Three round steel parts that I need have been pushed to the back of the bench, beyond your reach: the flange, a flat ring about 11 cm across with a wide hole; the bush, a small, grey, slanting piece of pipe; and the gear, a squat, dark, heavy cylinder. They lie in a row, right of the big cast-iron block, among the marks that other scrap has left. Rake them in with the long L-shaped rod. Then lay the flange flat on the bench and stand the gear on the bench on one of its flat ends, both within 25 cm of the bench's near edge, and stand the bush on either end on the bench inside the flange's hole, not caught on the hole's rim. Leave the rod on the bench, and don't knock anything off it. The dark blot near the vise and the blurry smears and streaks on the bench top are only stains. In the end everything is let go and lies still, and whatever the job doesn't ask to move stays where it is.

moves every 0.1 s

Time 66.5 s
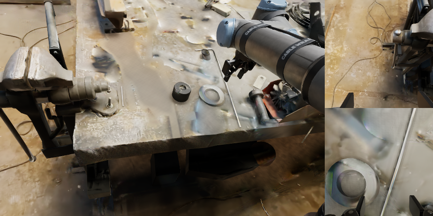C554 R592659412501600497591501541065 L387587291483588545594501534087

R469504620502472501500
R469509614502473501500
R469514604502474501500
R471517593501475500500
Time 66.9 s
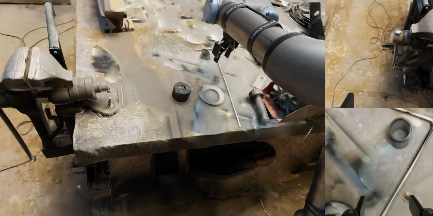C554 R584660439500600499580501560065 L387587291483588545594501534087

R474519580501478500500
R477519566501481500500
R482518552501484500500
R487515537500488500500
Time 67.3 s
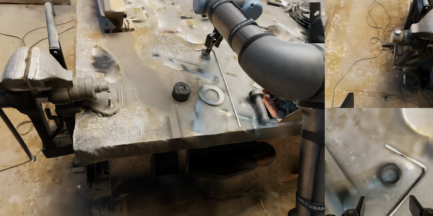C554 R578663456500600500568500573065 L387587291483588545594501534087

R492511523500492500500
R495508513500496500500
R497506506
R499504503
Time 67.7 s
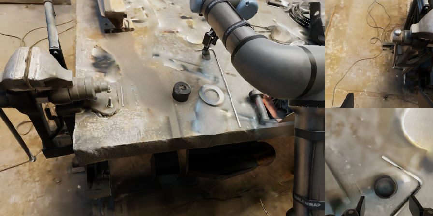C554 R577665461500600500565500576065 L387587291483588545594501534087

R499504501
R500503501
R500503500
R500502500
